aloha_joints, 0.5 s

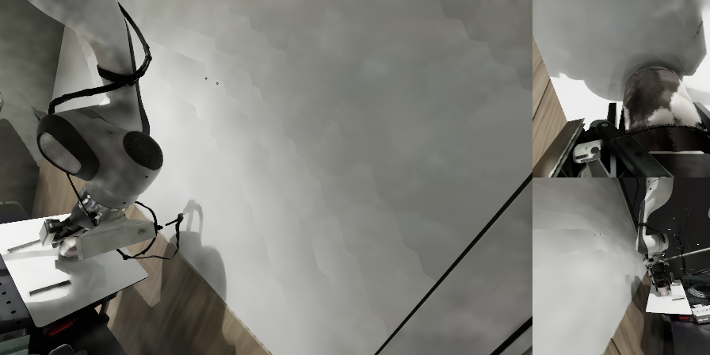R joints 5 4 -9 -159 60 148 -151, 345 29 85, 3 45 -89, -100 0 -3, 69. Camera 107 -449 522, 89 39 -24, 46 -78 43
[0.085, 0.072, -0.164, -2.777, 1.047, 2.585, -2.629, 0.78]

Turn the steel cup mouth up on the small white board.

[0.079, 0.086, -0.178, -2.768, 1.056, 2.586, -2.637, 0.33]
